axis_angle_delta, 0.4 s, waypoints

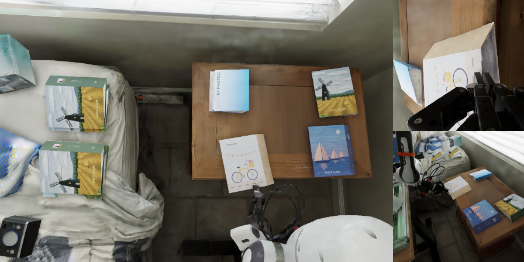R 359 59 10, 75 -23 -62, -64 1 -77, 6. Camera 427 323 876, 15 -9 -98, -5 -100 8

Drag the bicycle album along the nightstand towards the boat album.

position: -1.6 -9.2 -0.5; rotation: -0.06 0.10 -0.99 5.0; gripper: 0.0
